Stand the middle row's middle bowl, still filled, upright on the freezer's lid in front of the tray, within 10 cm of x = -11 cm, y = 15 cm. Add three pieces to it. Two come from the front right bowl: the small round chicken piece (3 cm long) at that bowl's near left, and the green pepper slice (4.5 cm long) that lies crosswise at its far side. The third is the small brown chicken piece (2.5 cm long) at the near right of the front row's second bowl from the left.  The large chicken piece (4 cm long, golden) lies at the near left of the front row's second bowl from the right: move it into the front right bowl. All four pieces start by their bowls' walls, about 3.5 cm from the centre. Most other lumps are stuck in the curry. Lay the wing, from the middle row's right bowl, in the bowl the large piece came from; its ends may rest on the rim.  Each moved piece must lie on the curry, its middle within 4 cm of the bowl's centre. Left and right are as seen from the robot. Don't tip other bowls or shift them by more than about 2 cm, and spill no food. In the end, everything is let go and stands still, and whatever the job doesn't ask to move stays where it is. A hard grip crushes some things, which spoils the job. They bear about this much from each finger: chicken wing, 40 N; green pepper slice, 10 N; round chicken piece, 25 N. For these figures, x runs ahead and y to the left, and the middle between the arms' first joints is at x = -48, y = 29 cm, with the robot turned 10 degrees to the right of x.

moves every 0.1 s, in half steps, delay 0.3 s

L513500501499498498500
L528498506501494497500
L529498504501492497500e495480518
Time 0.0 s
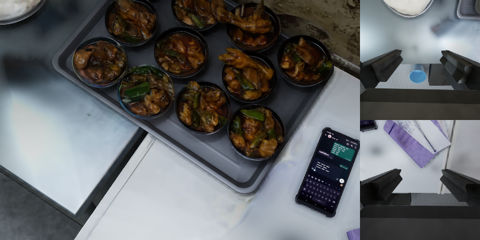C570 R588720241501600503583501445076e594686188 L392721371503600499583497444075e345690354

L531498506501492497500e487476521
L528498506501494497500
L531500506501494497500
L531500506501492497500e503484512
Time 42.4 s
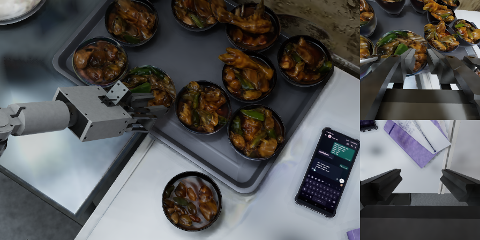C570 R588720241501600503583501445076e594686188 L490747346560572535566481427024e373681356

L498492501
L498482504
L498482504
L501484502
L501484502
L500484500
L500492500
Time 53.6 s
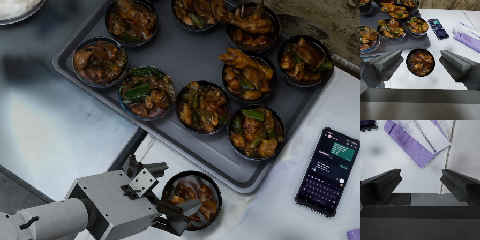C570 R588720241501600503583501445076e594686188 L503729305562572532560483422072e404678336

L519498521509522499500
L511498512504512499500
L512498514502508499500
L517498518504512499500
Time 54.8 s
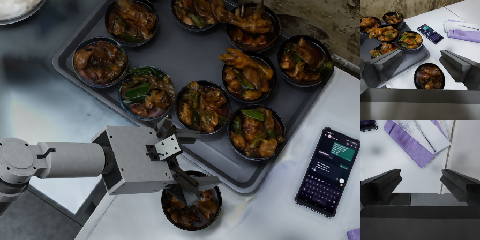C570 R588720241501600503583501445076e594686188 L514728316571568518531493405072e396668351

L516498516504512499500
L518498519504512499500
L519498521504514499500
L521496520506514501500
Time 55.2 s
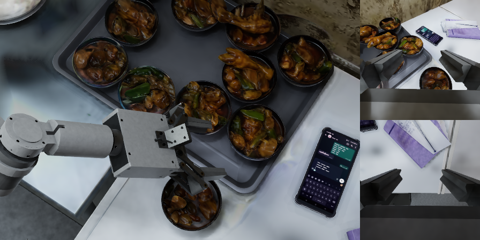C570 R588720241501600503583501445076e594686188 L518727319573567513521496402072e395665355

L517496518504512499500
L517498518504512499500
L518498519504514499500
L519496518504514499500
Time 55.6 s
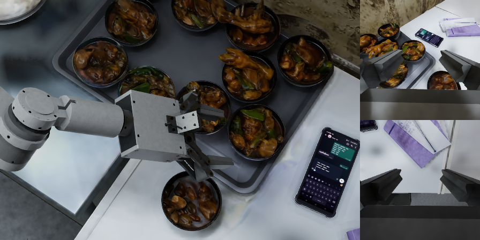C570 R588720241501600503583501445076e594686188 L522727323574567508511500401072e394661358

L521496520504514499500
L517496518504512499500
L517496518507518500500
L519498518510530501500
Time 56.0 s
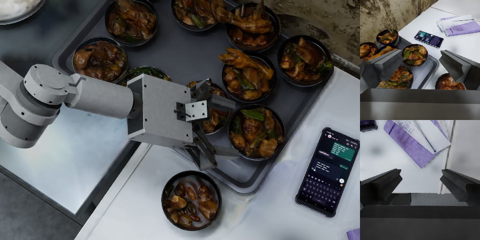C570 R588720241501600503583501445076e594686188 L526727327575567502500503400072e394655360

L512498511504518499500e503476508
L511500512500504500500e502498499
L516508513502506499500
L520508516502506499500
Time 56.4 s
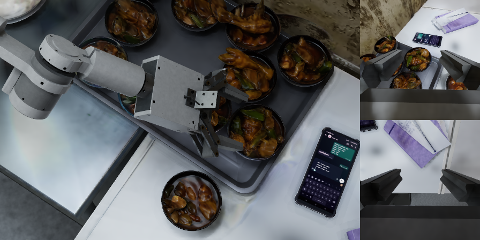C570 R588720241501600503583501445076e594686188 L529726332575566495486509401072e396648362

L520508516503506501500
L515506512
L511510509
L510514508
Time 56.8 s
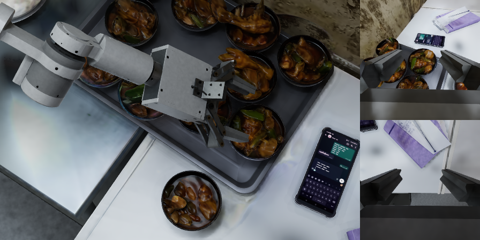C570 R588720241501600503583501445076e594686188 L533729334574567493481510402072e398647361

L510514508
L510512508
L507512507
L506512506
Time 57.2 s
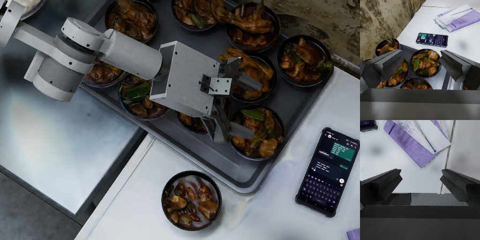C570 R588720241501600503583501445076e594686188 L535731337574567492481510402072e401645359

L506510506
L506508506
L505506504
L504506502
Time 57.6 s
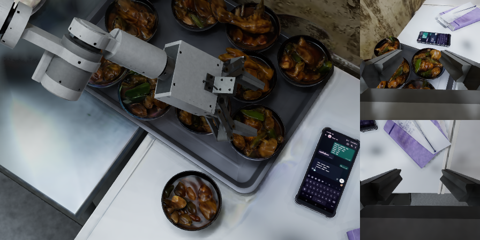C570 R588720241501600503583501445076e594686188 L536734338574567492481510402072e402645358

L503508501
L501508502
L501506502
L501506502
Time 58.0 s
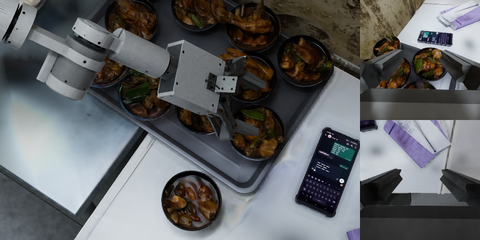C570 R588720241501600503583501445076e594686188 L537735339574567492481510402072e404645357

L501506502
L502506499
L500504500
L501504502
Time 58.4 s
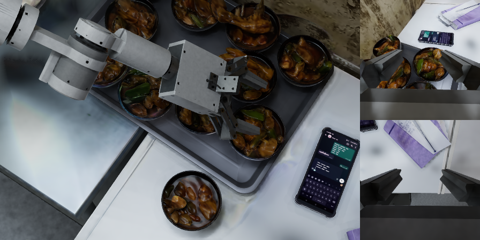C570 R588720241501600503583501445076e594686188 L538736340574567492481510402072e404645356

L501504502
L500504500
L502506499
L503506501
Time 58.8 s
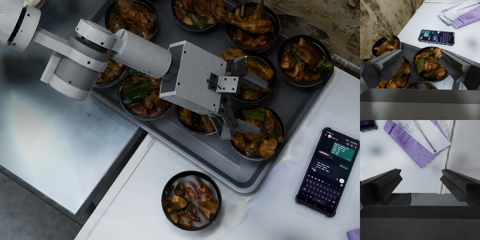C570 R588720241501600503583501445076e594686188 L538737340574567492481510402072e405646356

L501504502
L501504502
L500504500
L500504500
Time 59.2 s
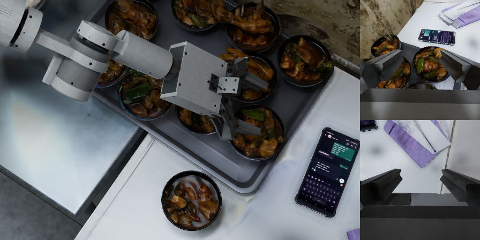C570 R588720241501600503583501445076e594686188 L538738340574567492481510402072e405646355

hold
hold
hold
hold
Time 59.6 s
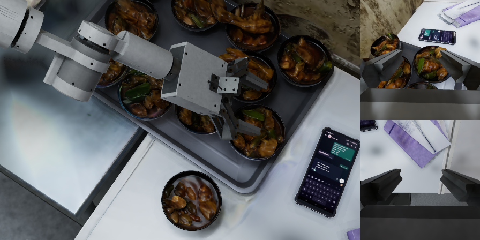C570 R588720241501600503583501445076e594686188 L538739340574567492481510402072e406646355

L504500499500502500460
L507498500500502500460
L508496502500500500460
L507498500500500500477
L507500500500500500495
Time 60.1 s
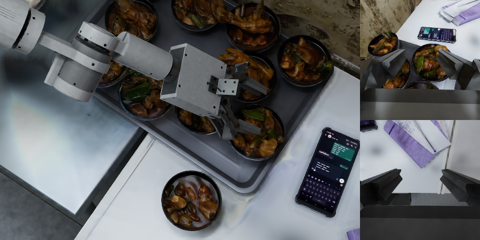C570 R588720241501600503583501445076e594686188 L538740340574567492480510403044e407645354

L507502500e506502494
L506502498e506502494
L504504499
L504500499
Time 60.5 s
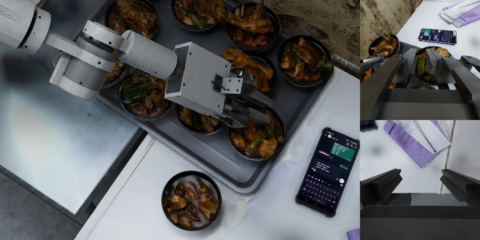C570 R588720241501600503583501445076e594686188 L540739340574567492479511403019e410642352

L502502499
hold
L500504500
L500506500
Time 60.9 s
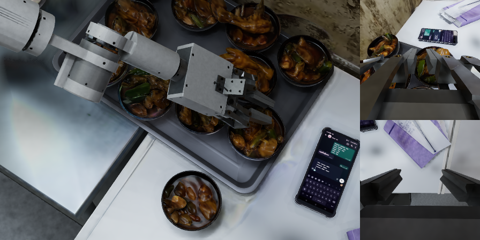C570 R588720241501600503583501445076e594686188 L541740340574567492480510403019e411642351

L499506498
L499504498
L498504501
L500504500
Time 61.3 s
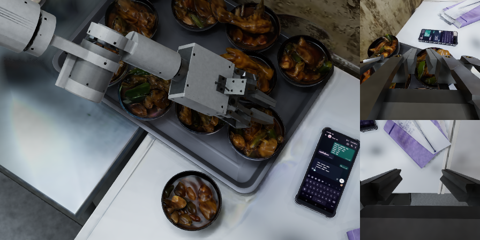C570 R588720241501600503583501445076e594686188 L541741340574567492480511403019e411642351

L499506498
L499504498
hold
hold
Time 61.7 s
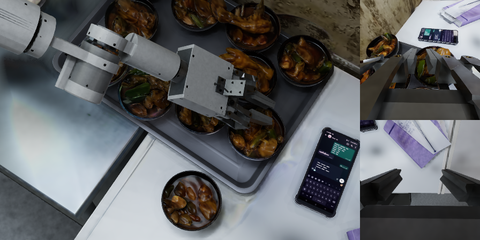C570 R588720241501600503583501445076e594686188 L541741340574567492479511403019e411643351

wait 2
L500502500
L501504502
L499502503
L502498503e500500500
hold
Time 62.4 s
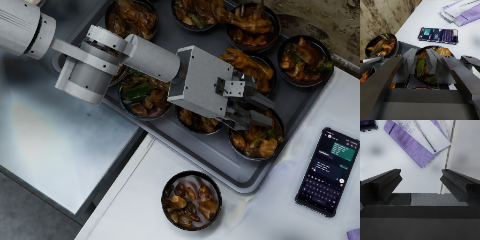C570 R588720241501600503583501445076e594686188 L541742340574567492480510403019e411644351

L501502502
hold
L498504501
L498504501
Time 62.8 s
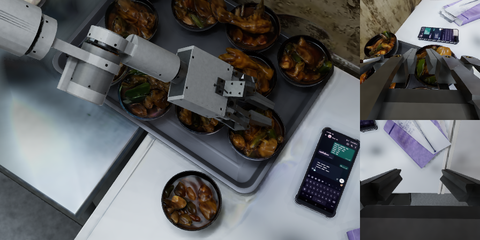C570 R588720241501600503583501445076e594686188 L541743340574567492480510403019e411644350

L498504501
L498504501
L498504501
L498506501
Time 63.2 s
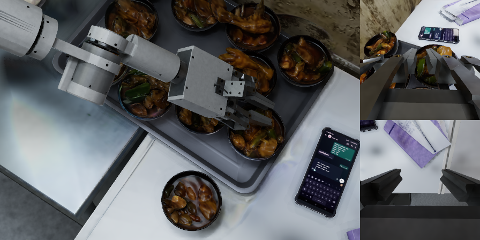C570 R588720241501600503583501445076e594686188 L541743340574567492480510403019e412644350

hold
L499502498
L501502497
L501504497
hold
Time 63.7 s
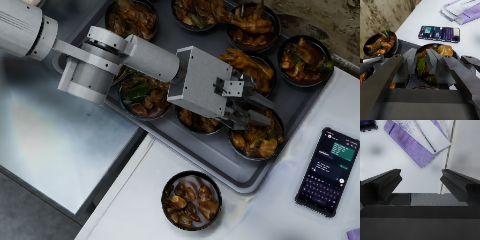C570 R588720241501600503583501445076e594686188 L540744340574567492480510403019e412644350

L500504500
L500506500
L500504500
L500504500
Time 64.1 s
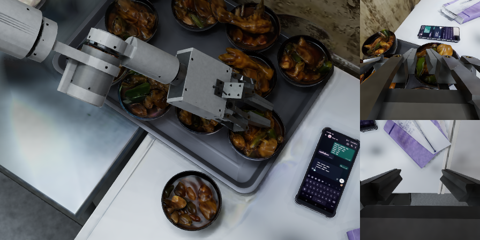C570 R588720241501600503583501445076e594686188 L541744340574567492480511403019e411645350

L500504500
L500500500
L500500500
hold
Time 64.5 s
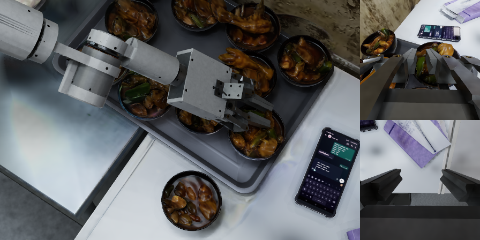C570 R588720241501600503583501445076e594686188 L541745340574566492480510403019e412646350

hold
hold
L498498501
L498496501
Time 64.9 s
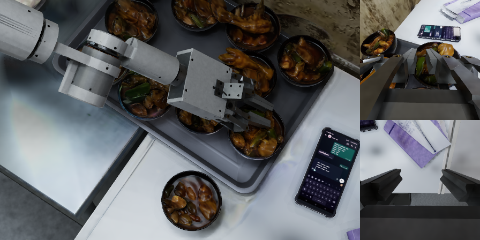C570 R588720241501600503583501445076e594686188 L541745340574566492480510403019e411646350

L498496501
Le486518507
Le487518506
L498504497
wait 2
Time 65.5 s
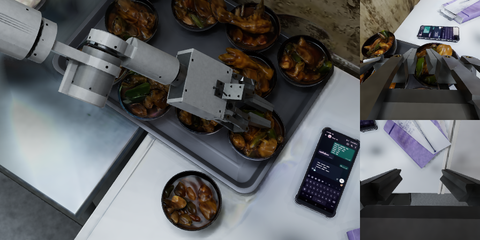C570 R588720241501600503583501445076e594686188 L541744339574567491479510403019e410647350

hold
hold
L499502498
L501502497
